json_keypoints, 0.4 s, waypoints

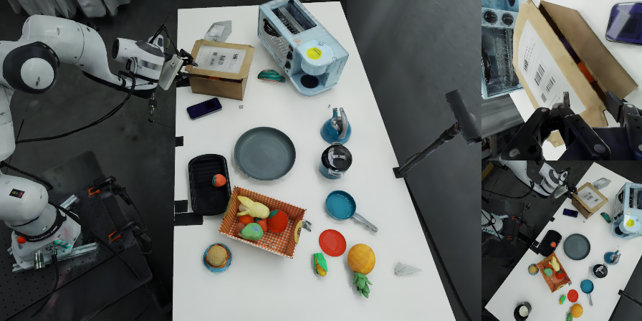R 707 322 150, 74 -2 -67, -67 -2 -74, 54. Camera 364 -575 1122, 26 39 -89, 84 -54 1
{"arm": {"points": [618.2, 324.0, 230.9, 731.6, 322.2, 177.2, 681.9, 321.0, 122.8]}}

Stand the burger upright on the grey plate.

{"arm": {"points": [604.1, 314.3, 238.7, 716.8, 311.1, 183.4, 666.5, 312.3, 129.8]}}
